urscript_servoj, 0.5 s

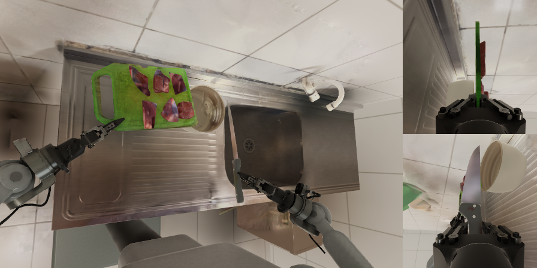R joints -4 -36 -74 123 115 -30 -50, 242 -256 318, 48 83 -30, 2 -35 -94, 30. L joints 64 -22 10 -108 -128 15 29, 399 107 248, 59 -81 -1, 1 -1 100, 7. Camera 286 223 903, 12 -49 -86, 0 -87 50
servoj([-0.0653, -0.6200, -1.2906, 2.1413, 2.0032, -0.5249, -0.8797]) # right
rq_move(170) # right
servoj([1.1161, -0.3864, 0.1671, -1.8880, -2.2424, 0.2673, 0.5033]) # left
rq_move(235) # left

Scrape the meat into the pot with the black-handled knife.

servoj([-0.0986, -0.3486, -1.3941, 2.3393, 2.1097, -0.2752, -0.7512]) # right
rq_move(255) # right
servoj([1.0597, -0.4798, 0.1898, -1.8343, -2.1984, 0.2902, 0.4768]) # left
rq_move(255) # left
